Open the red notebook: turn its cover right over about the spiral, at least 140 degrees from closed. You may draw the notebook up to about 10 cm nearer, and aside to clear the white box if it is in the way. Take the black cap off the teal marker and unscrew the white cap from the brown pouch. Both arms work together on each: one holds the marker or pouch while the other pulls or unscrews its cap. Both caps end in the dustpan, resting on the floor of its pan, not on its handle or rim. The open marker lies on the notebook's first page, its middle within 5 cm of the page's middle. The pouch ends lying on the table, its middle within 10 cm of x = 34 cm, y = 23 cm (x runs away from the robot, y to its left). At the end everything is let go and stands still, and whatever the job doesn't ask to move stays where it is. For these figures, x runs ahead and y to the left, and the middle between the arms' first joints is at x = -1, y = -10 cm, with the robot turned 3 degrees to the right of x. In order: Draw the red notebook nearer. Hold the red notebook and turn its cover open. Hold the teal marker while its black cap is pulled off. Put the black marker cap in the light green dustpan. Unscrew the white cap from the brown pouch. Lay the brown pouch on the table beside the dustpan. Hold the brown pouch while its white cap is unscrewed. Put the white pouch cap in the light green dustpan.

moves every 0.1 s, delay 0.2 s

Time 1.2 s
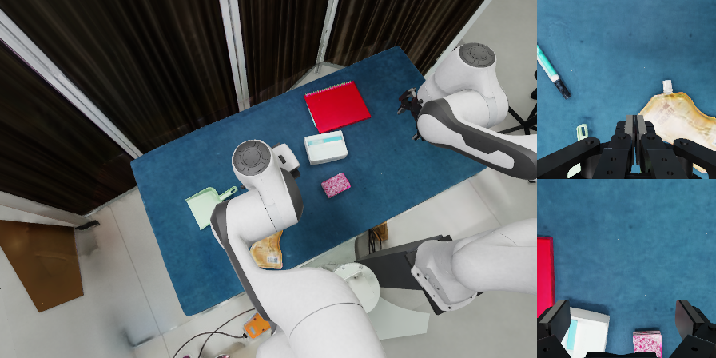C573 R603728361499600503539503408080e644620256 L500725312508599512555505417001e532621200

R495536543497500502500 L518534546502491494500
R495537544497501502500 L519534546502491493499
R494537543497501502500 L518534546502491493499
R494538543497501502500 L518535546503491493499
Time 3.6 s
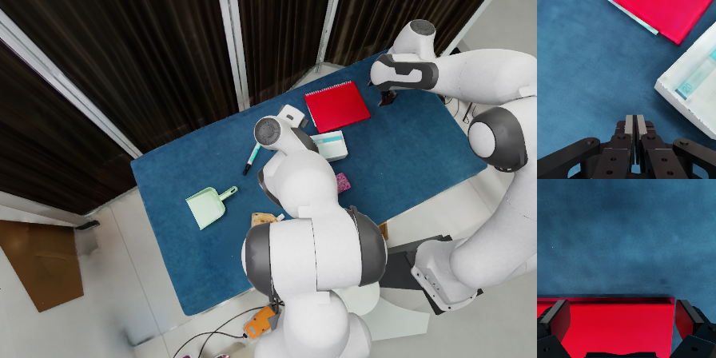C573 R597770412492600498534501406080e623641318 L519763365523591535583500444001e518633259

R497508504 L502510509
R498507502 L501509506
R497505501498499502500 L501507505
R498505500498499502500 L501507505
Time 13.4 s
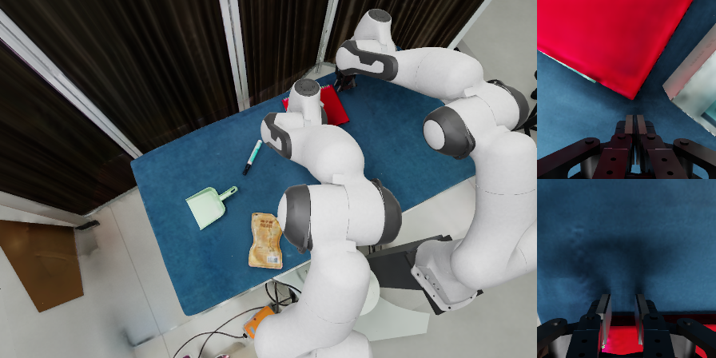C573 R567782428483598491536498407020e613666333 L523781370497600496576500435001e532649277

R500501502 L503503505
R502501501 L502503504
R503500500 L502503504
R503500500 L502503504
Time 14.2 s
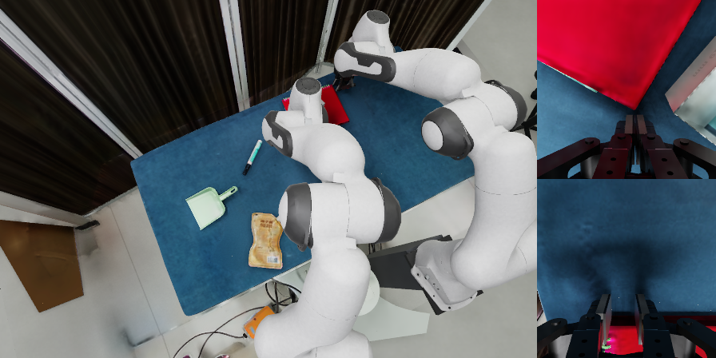C573 R566783429484598494536500407020e613667333 L524782372496600495576500435001e533651278

hold
hold
hold
hold
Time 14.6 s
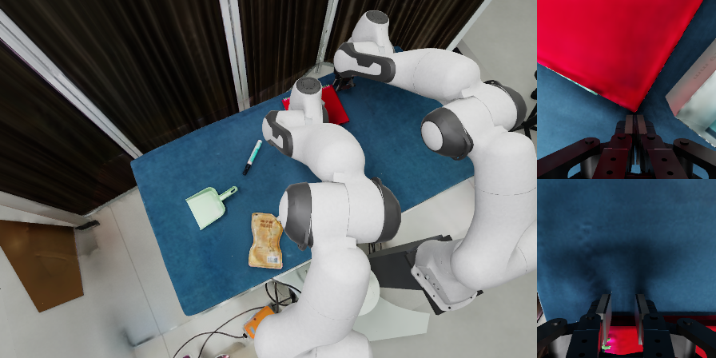C573 R566783429484599494536500407020e612667333 L524783372496600495576500435001e533651279

R498499498 L501500501
R494499496 L502501503
R492499495 L504502504
R490499494 L504503506
R492499495 L504503506
R494499495 L504503506
R495499495 L504494506
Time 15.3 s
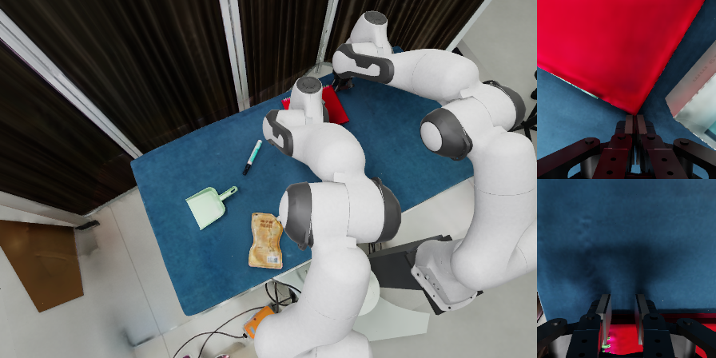C573 R565783429485599494535500406020e612667333 L524782372496600495576499435001e533651279

R495499495 L504485506
R495499495 L504480506
R495499495 L504476506
R495499495 L505478506505500497499
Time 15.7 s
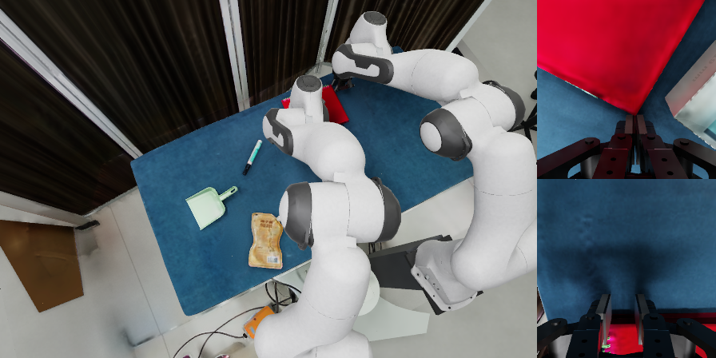C573 R565783429485599495535501406020e612667333 L524782372496600494576499435001e533651279

R495499495 L506482506508500495499
R496499495 L508487506513500490499
R497499495 L510491507519501485499
R497499495 L511493507522501482499
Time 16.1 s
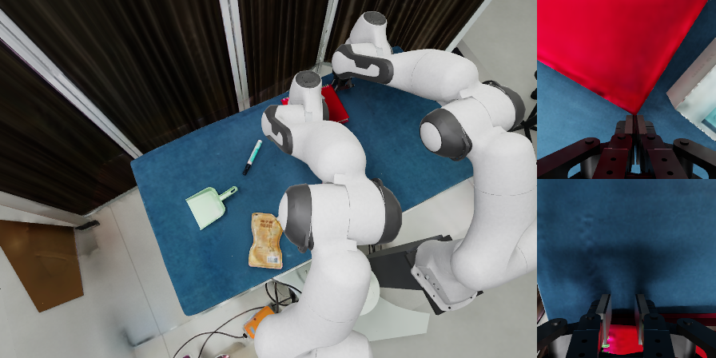C573 R565783429485599495535501406020e612667333 L524778373497600495577499436001e532650277

R497499495 L511491507524501481499
R498499495 L512488507525501482499
R498499495 L512485507525501483499
R498499495 L512483506525502483499
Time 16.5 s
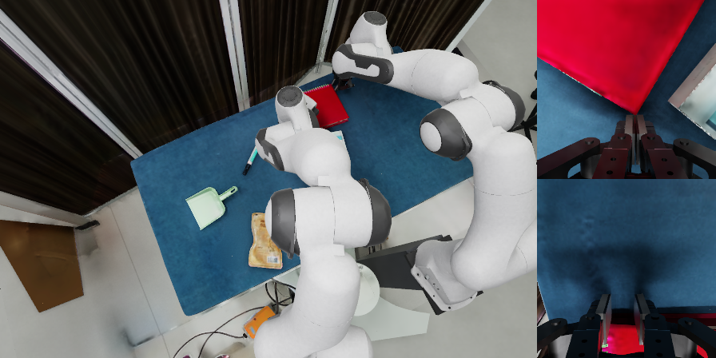C573 R565783429485599495535501406020e612667333 L524780374514598512577497436001e525647275

R498499495 L511482506525502484499
R498499495 L509482506525501484499
R499499495 L507484507524501485499
R499499495 L506489507523501486499
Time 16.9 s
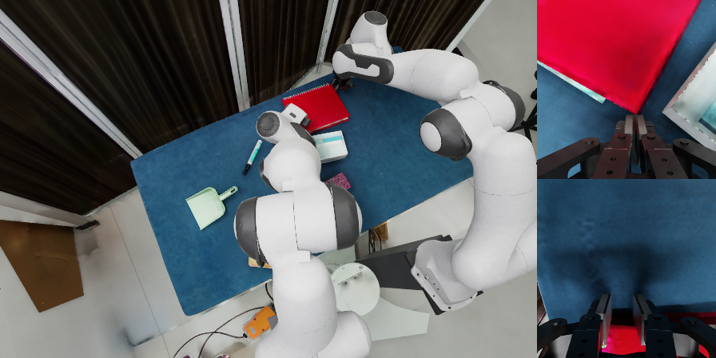C573 R565783429485599495535501406020e612667333 L525779374530591530577496436001e513645273

R500499496 L504494507523501486499
R503499498 L500498505519500488499
R506499501 L498500504516500489499
R507499502 L499500507511500494499
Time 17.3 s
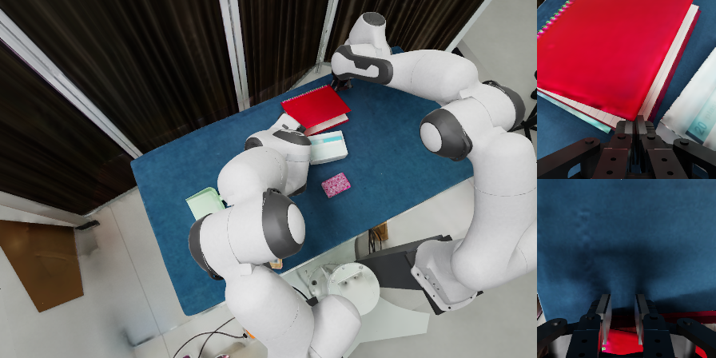C573 R564783428485599495536500407020e611666333 L527774374545574550576498435001e488652268

R508499503 L501497510507499497499
R508499503 L503494513504499501499
R509499503 L504490515503500503499
R510499503 L503486516503500504499
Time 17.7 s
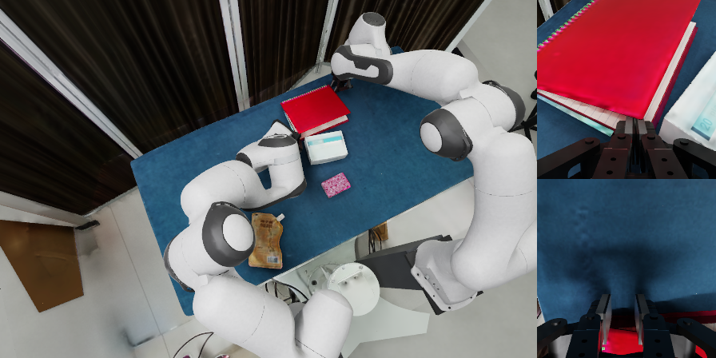C573 R564783428485599494536500407020e611666332 L526776375552564556576496435001e471665264

R510499504 L503484517502500504499
R512496504 L500482515501500504499
R513494505 L498481512501500504499
R517488506 L494474513500500504499
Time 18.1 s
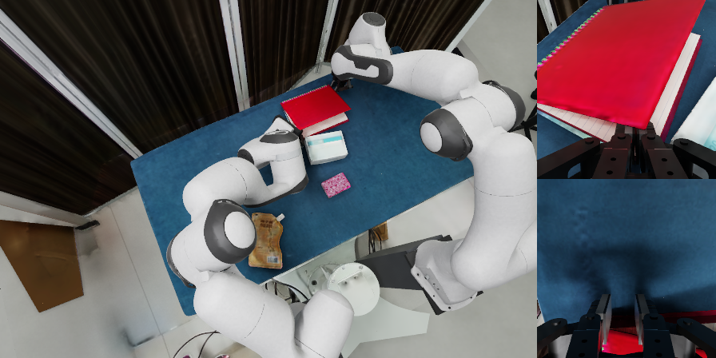C573 R564783428485599494536500407020e612666332 L528774379552563558576497435001e472666266

R518482506 L493466515500500504499
R520478503 L489459520499499506499
R522475500 L487454524498498507499
R519480499 L489461518498499507499
